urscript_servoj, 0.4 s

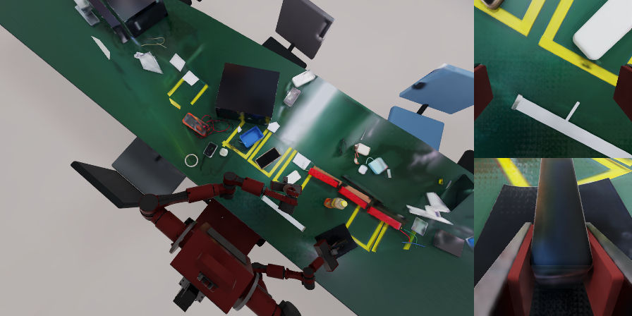R joints 100 -105 -43 -119 10 60 -30, 448 -566 55, 78 -38 -50, -44 -90 -1, 24. L joints -157 -126 157 -45 -37 103 -100, 524 -62 188, 18 10 -98, 50 -87 0, 80. Camera 288 94 1472, 15 12 -98, 62 -79 0
servoj([1.7431, -1.8331, -0.7467, -2.0823, 0.1669, 1.0559, -0.5264]) # right
rq_move(189) # right
servoj([-2.7339, -2.2020, 2.7324, -0.7789, -0.6544, 1.7902, -1.7477]) # left
rq_move(34) # left

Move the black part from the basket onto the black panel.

servoj([1.7366, -1.8328, -0.7461, -2.0714, 0.1731, 1.0430, -0.5258]) # right
rq_move(255) # right
rq_move(33) # left
